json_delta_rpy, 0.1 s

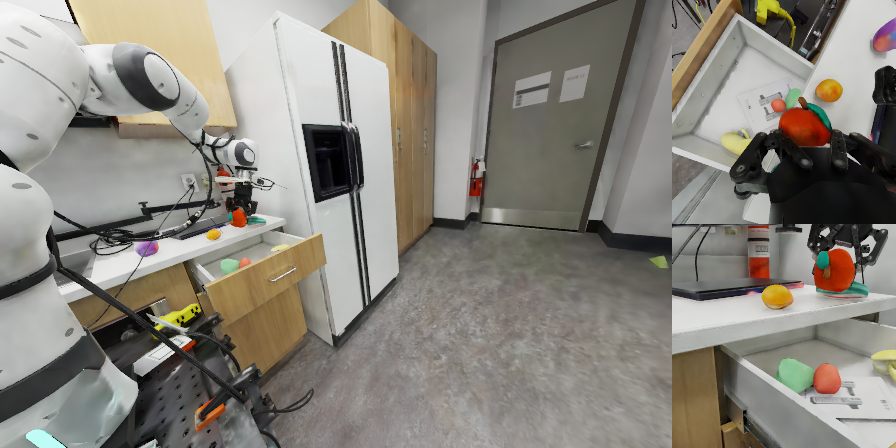R 477 -435 256, -1 38 -92, 84 50 20, 66. Camera -439 -182 449, 71 -63 -30, -69 -71 -13

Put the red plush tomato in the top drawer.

{"arm": {"grip": 0.29}}
